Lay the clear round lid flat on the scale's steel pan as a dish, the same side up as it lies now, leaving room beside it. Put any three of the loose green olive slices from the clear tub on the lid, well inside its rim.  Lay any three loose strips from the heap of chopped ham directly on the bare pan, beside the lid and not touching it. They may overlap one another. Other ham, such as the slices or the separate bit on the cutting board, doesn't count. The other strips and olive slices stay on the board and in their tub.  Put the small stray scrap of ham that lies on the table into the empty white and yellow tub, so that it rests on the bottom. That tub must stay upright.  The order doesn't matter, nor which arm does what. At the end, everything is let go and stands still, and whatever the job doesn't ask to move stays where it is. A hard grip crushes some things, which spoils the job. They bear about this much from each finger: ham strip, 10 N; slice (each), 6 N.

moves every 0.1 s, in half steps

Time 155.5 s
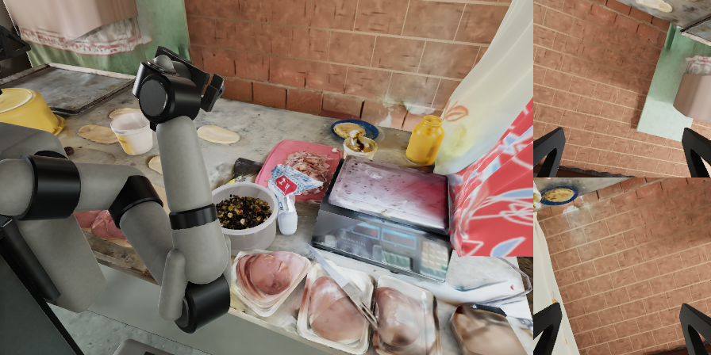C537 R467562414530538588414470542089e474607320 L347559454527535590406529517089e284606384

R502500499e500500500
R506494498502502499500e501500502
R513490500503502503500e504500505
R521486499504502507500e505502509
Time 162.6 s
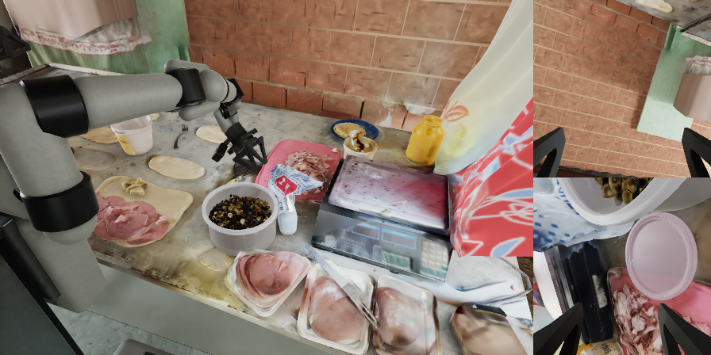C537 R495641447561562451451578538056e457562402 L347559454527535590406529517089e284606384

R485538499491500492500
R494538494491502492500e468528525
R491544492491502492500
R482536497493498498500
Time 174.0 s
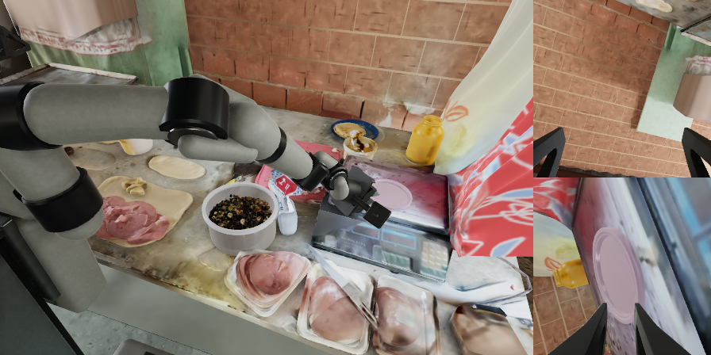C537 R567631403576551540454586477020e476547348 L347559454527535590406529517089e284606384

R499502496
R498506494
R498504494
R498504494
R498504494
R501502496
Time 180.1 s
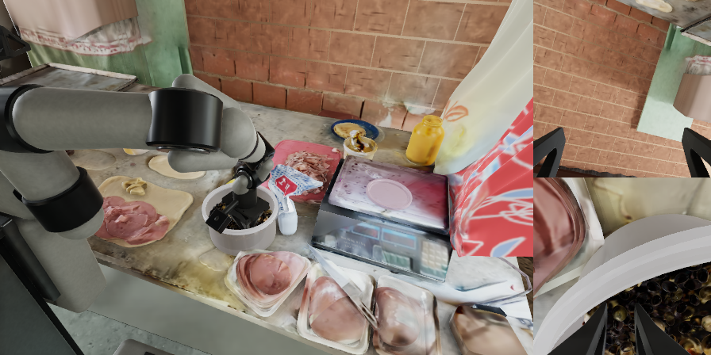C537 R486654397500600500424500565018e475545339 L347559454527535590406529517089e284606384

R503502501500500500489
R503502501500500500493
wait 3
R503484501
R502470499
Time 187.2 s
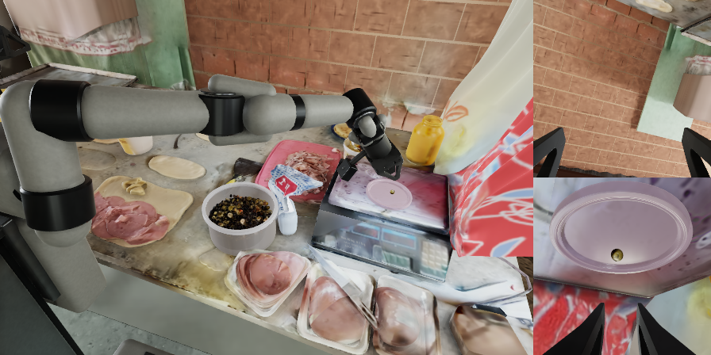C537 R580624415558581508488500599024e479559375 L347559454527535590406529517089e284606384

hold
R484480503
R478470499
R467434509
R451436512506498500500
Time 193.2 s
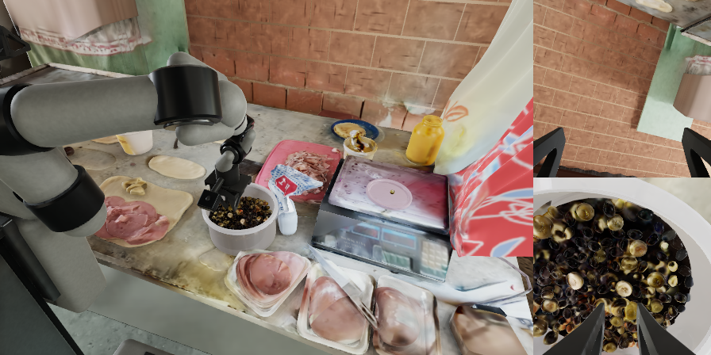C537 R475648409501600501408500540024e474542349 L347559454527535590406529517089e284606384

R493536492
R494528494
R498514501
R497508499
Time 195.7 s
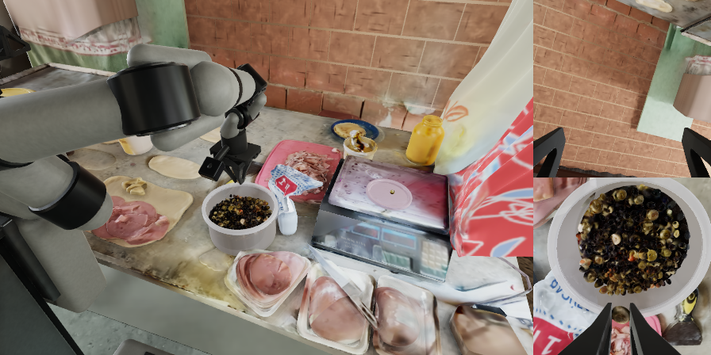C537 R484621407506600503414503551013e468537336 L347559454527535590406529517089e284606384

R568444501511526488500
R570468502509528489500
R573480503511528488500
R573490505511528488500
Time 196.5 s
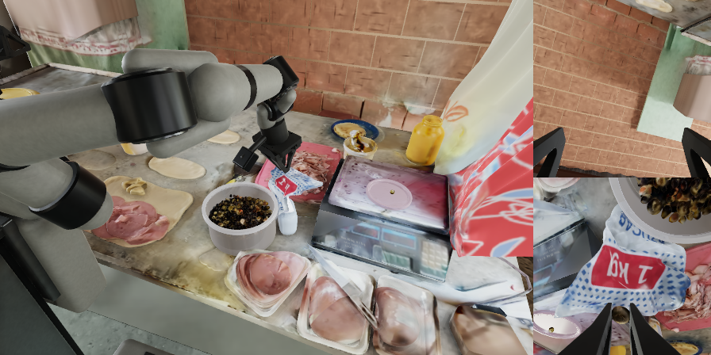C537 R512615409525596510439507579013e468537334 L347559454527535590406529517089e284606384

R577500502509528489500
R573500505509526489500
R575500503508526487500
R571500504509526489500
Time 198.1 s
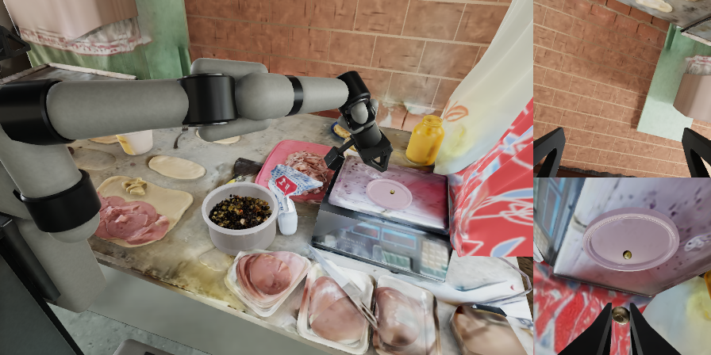C537 R571617411552585506489500599013e478550363 L347559454527535590406529517089e284606384

R531572504
R520578504
R516576503
R507566502
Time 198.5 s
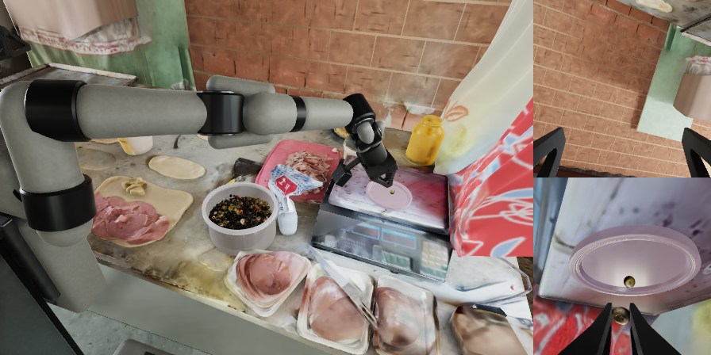C537 R576630412552585505488501599013e480560373 L347559454527535590406529517089e284606384

R500558500
R499530503500500500515
R501508502502500499515
R503496503502500499510
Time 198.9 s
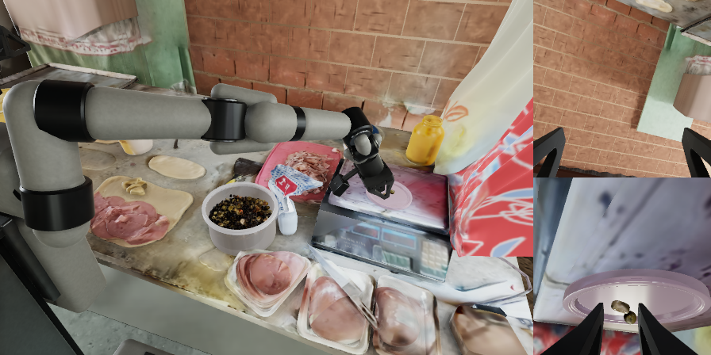C537 R576636412551586505488502599026e480563375 L347559454527535590406529517089e284606384

R501494504
R501496502
R499498504
R499496504
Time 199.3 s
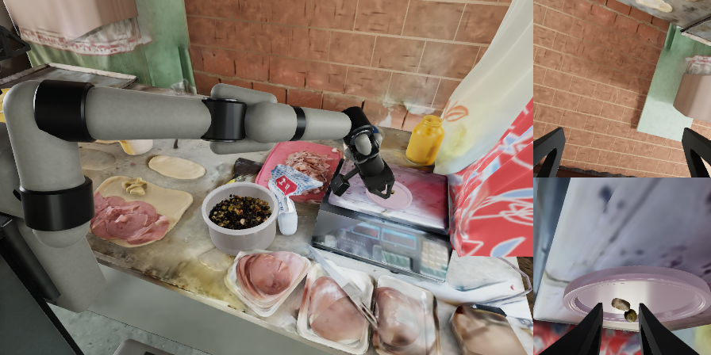C537 R576636412551586505488501599027e480563375 L347559454527535590406529517089e284606384

R498482501
R496468501
R493442504
R496426493
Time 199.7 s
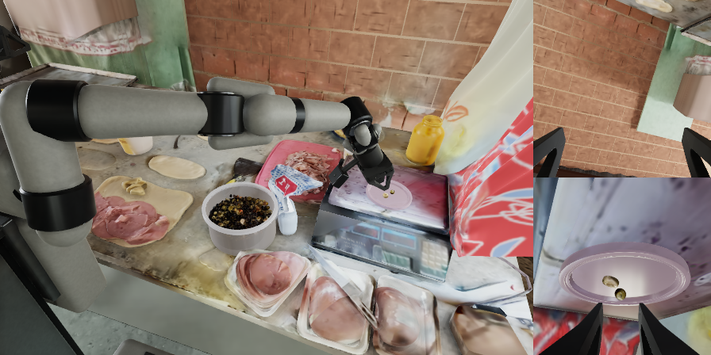C537 R574629414551586506487500599027e479559373 L347559454527535590406529517089e284606384

R498448494
R501478496
R499504496
R497508497
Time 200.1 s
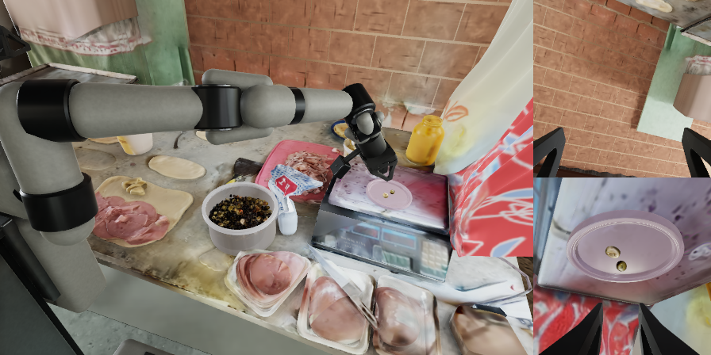C537 R575623413552585507487499599027e479556371 L347559454527535590406529517089e284606384

R499508496
R499506496
R499504496e504500492
hold
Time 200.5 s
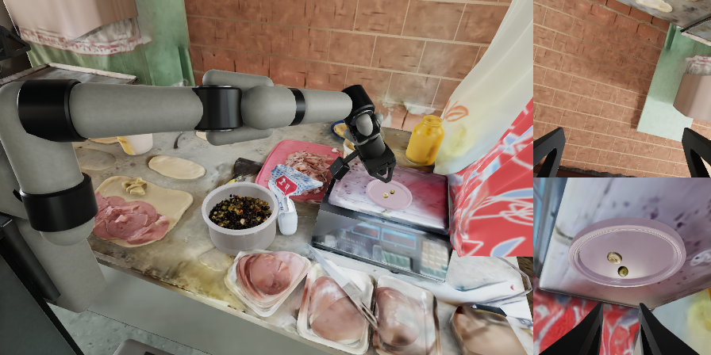C537 R574624413551586506487500599027e479556371 L347559454527535590406529517089e284606384

hold
R503500495
hold
hold
hold
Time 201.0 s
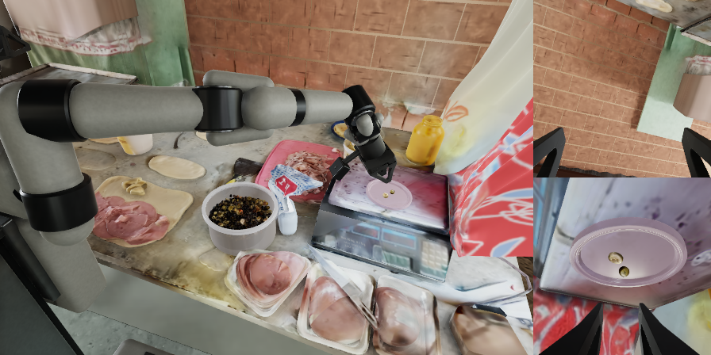C537 R574624413551586506488500599027e479556370 L347559454527535590406529517089e284606384

hold
hold
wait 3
R479470501
R460440501
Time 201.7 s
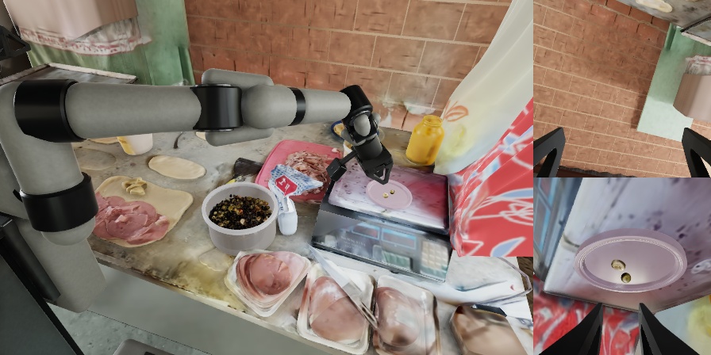C537 R570624412550587504487503599027e479553367 L347559454527535590406529517089e284606384

R448432507506502500500
R446444503508506497500
R436476498
R432490499503504503500
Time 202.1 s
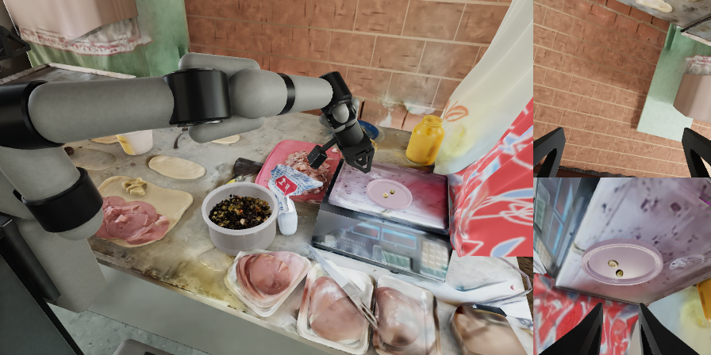C537 R558616413550587505489501599027e475544353 L347559454527535590406529517089e284606384

R433488501505504503500
R436486498505504503500
R434490499504510507500
R435490501506518511500
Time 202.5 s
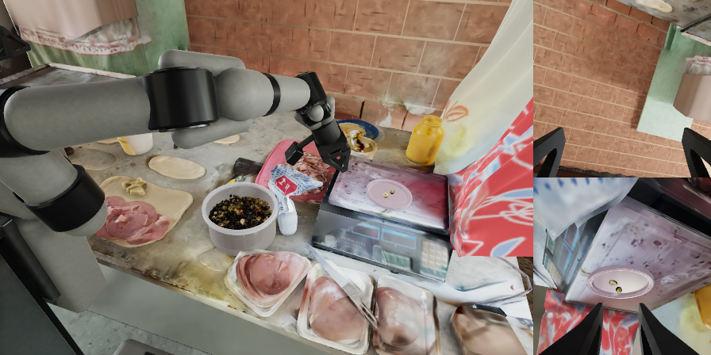C537 R544615413547588504494499600027e473540344 L347559454527535590406529517089e284606384

R431492502504520513500
R430494500504520513500
R432494499504520513500
R432496499506518513500
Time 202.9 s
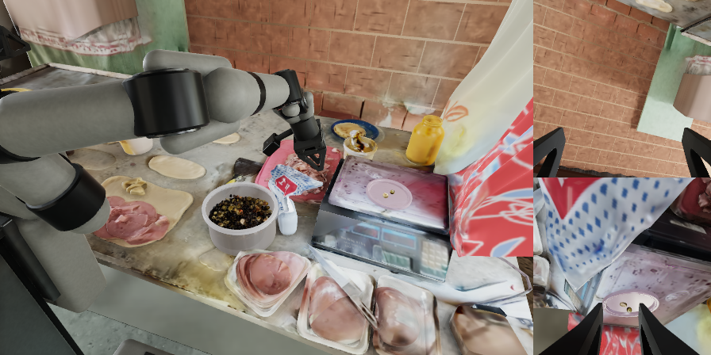C537 R530615413538592500508496600027e470539338 L347559454527535590406529517089e284606384

R432496499506518513500
R430496498504520513500
R432494499504520513500
R431494502504518513500
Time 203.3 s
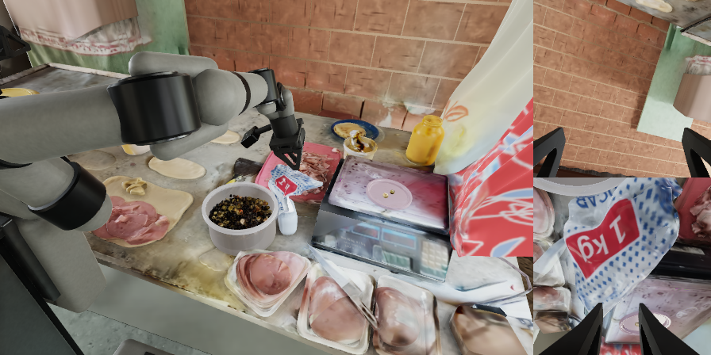C537 R516615413530596498522495597027e469538334 L347559454527535590406529517089e284606384

R432496499504520513500
R430498498504520513500
R430498498505518515500
R430498500505518515500
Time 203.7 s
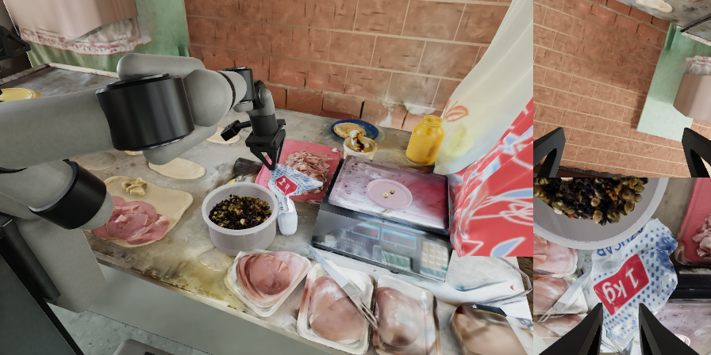C537 R502615413519598498535495593027e467538331 L347559454527535590406529517089e284606384

R432500499504520513500
R430504500504520513500
R437518500505520515500
R444532502504518513500
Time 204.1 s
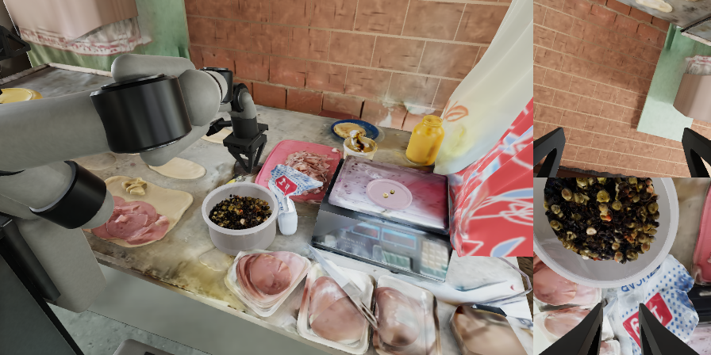C537 R489617413509600498549497587027e467538330 L347559454527535590406529517089e284606384

R458550501503516509500
R466564501503512509500
R477570499501510508500
R478570497501510508500
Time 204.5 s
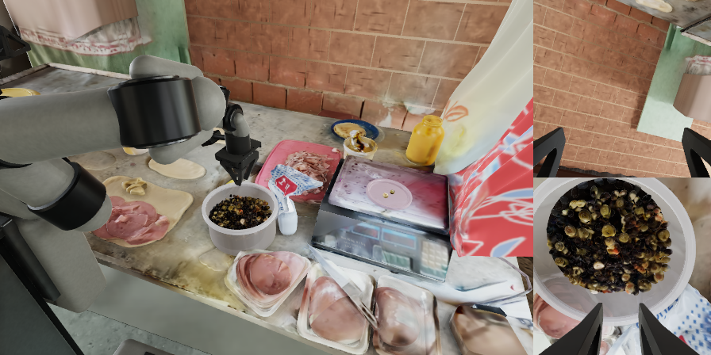C537 R483628413503600500556498582027e469539334 L347559454527535590406529517089e284606384

R486544496499506504500
R491540497
R496540501501502502500
R494546500
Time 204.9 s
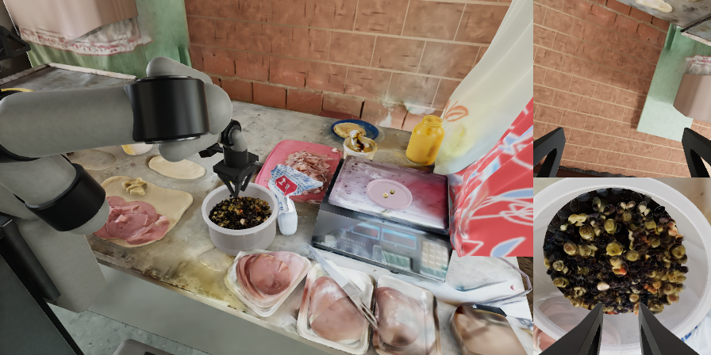C537 R481637412501600500558500581027e471540337 L347559454527535590406529517089e284606384

R497530499
R501522502
R503522501
R500522500
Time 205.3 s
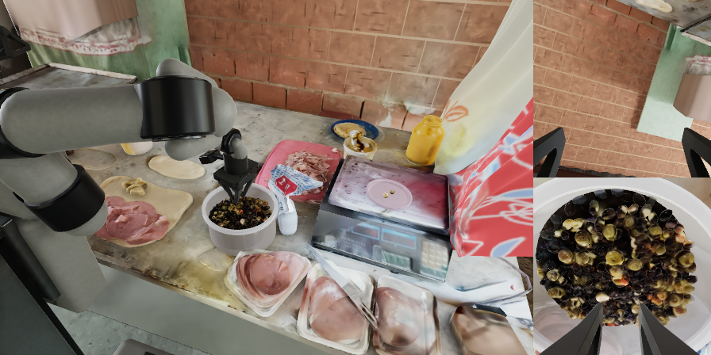C537 R481641412501600500559500581027e473542340 L347559454527535590406529517089e284606384

R500518500
R503518501
R503518501
R500518500
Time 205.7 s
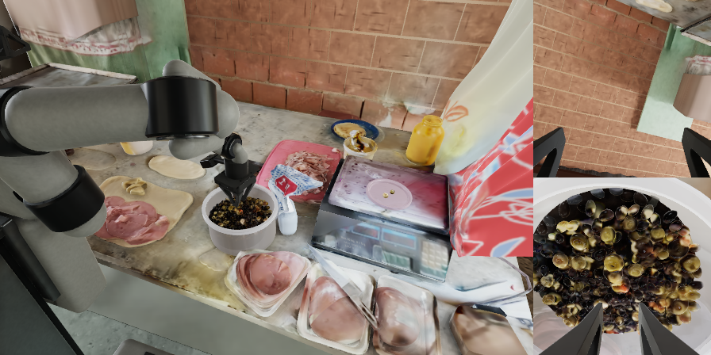C537 R481644412501600500559500581027e473542341 L347559454527535590406529517089e284606384

R501514502
R500510500
R501504502
hold
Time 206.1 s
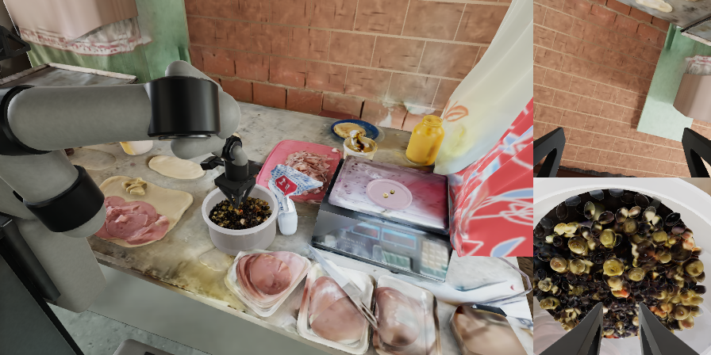C537 R481646412500600500559500581027e474543342 L347559454527535590406529517089e284606384

hold
hold
hold
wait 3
R502518499
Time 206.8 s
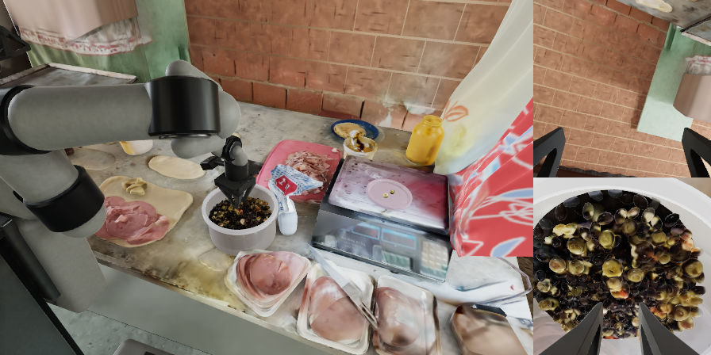C537 R481646413501600500559499581027e474543343 L347559454527535590406529517089e284606384

R504534499
R501538496
R501528496
R499516498
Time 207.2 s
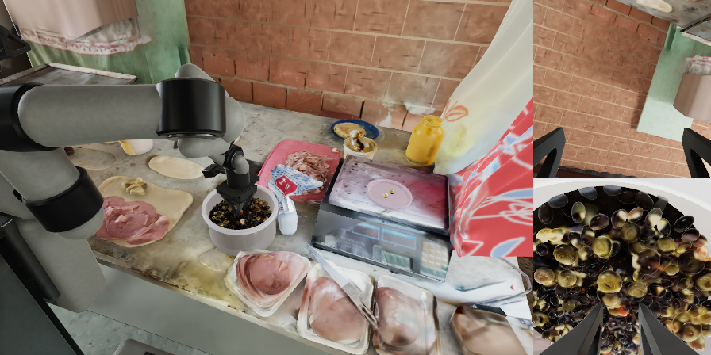C537 R481652412501600500559500581027e475545346 L347559454527535590406529517089e284606384

R499508498
R500504500500502500488
R500502500500502500488
R500500500500500500493
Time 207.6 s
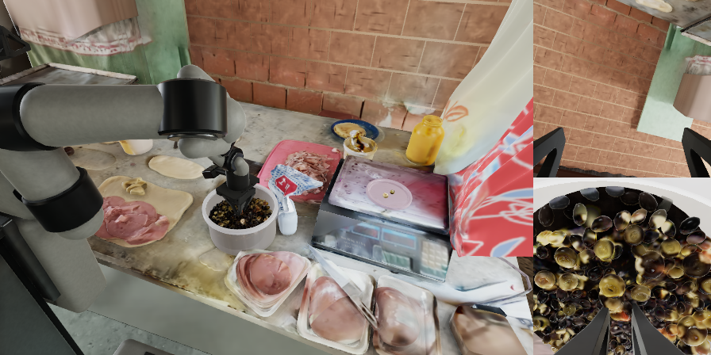C537 R481653412500600500559500581016e476545346 L347559454527535590406529517089e284606384

hold
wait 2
R500486500
R500470500
R503428501
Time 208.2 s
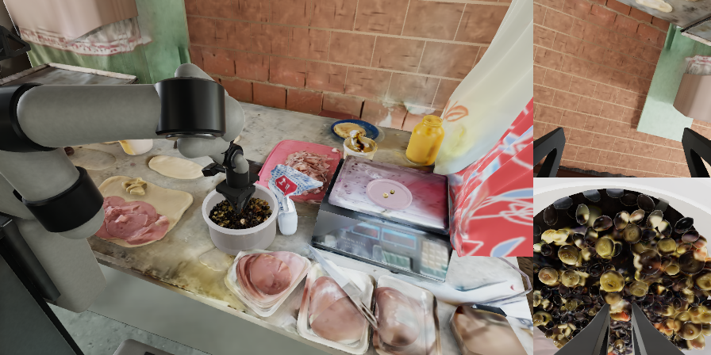C537 R481649412500600499559501581016e475544344 L347559454527535590406529517089e284606384

R501396502
R506424504
R506470504
R499498496
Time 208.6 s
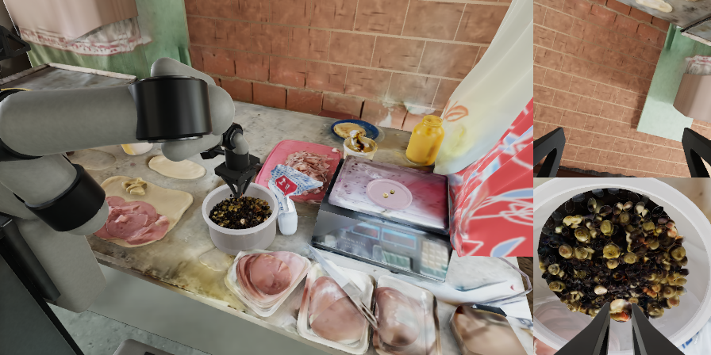C537 R481638413500600501559499581016e472541338 L347559454527535590406529517089e284606384

hold
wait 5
R509460501499494496500
R519420500497490492500
R534392508501486489500
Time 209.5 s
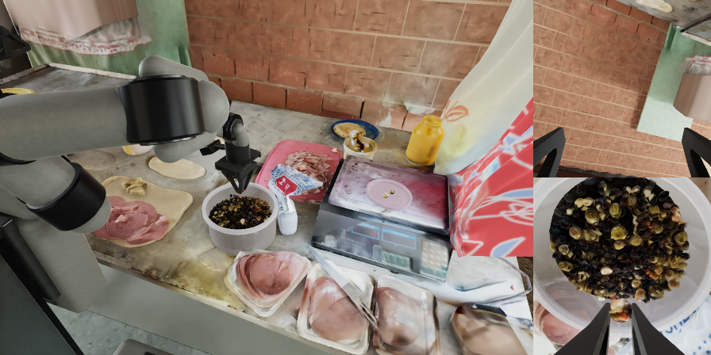C537 R483630411503600497555501583016e470539335 L347559454527535590406529517089e284606384

R542390511502484487500
R558420510499484485500
R566446508499482484500
R569476504497480486500
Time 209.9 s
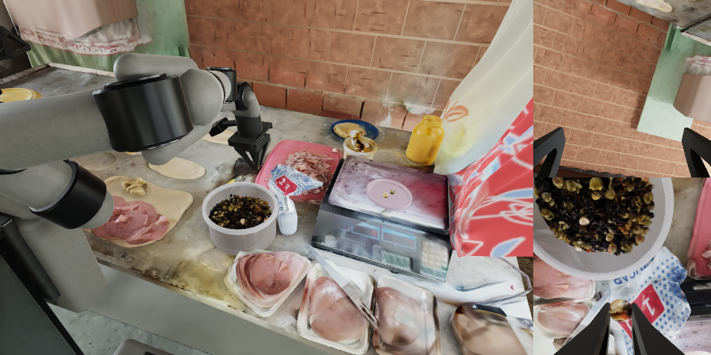C537 R494615413514599498543496590016e467538331 L347559454527535590406529517089e284606384

R567488505497480486500
R571496504496482487500
R571502504496482487500
R571502506496482487500
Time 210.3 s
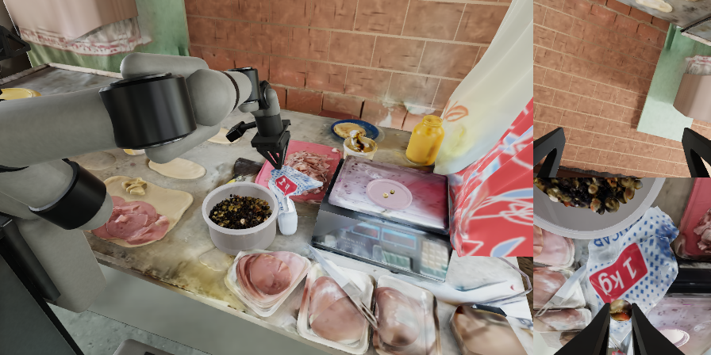C537 R509615413524597496531496595016e468538332 L347559454527535590406529517089e284606384

R570502506496482489500
R568500509498480488500
R570502508497480486500
R570502508497482486500
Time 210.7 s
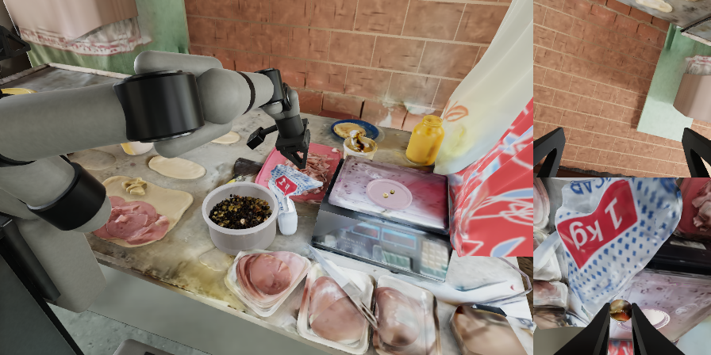C537 R523615413533594498518496598016e470539337 L347559454527535590406529517089e284606384

R568500509496482489500
R568500509496482489500
R570502508496482487500
R568504507496480487500
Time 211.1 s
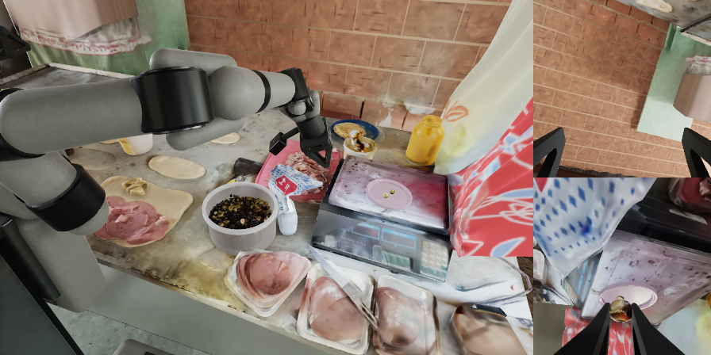C537 R538615414542591500505498600016e472540342 L347559454527535590406529517089e284606384

R566504508498480488500
R568502507498482488500
R568502507496484489500
R566504509497488492500
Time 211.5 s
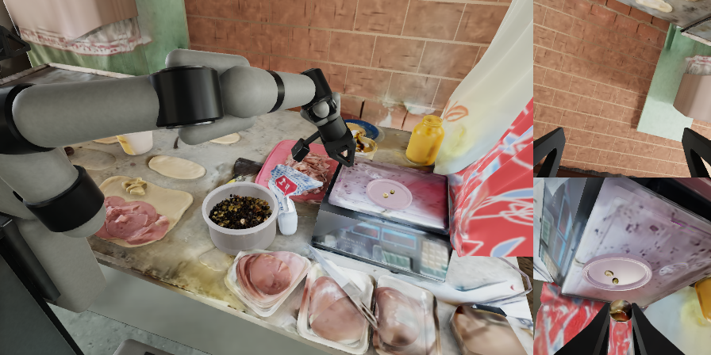C537 R552614415550587504493499600016e474542350 L347559454527535590406529517089e284606384

R565506510499492498500
R566510508
R565512506497496499500
R559528508
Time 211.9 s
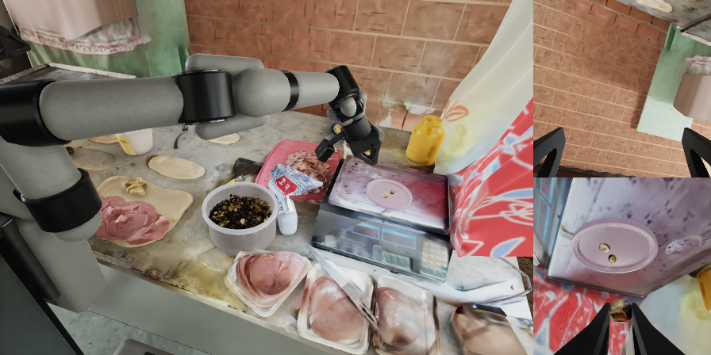C537 R566614416552585505490500600016e477548362 L347559454527535590406529517089e284606384

R554540509
R538560506
R525576504
R515582506
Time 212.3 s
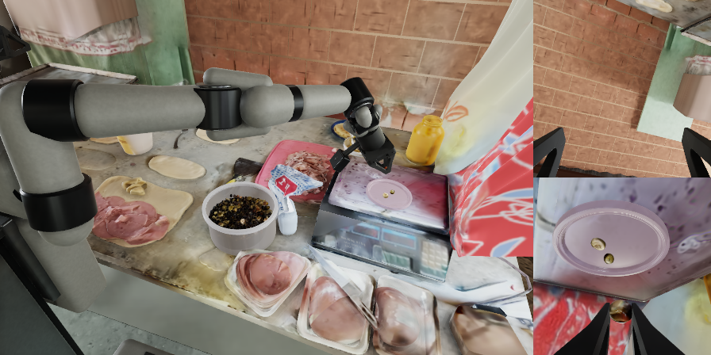C537 R575623418553585506489500599016e479558375 L347559454527535590406529517089e284606384

R511582503
R505570496
R503556489
R503528491500500500510
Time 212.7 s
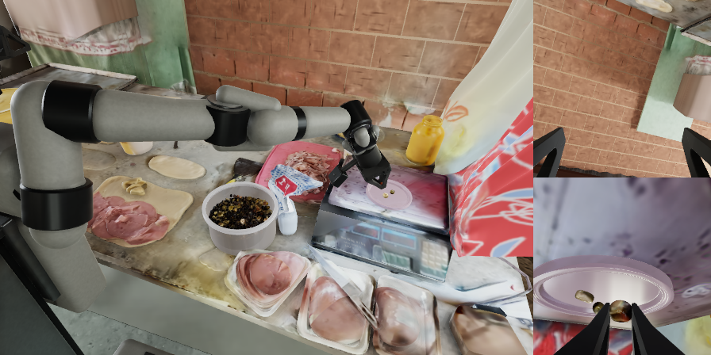C537 R576635418551586506488501599017e481564378 L347559454527535590406529517089e284606384

R503508497500500500510
R501500497500500500507
hold
hold
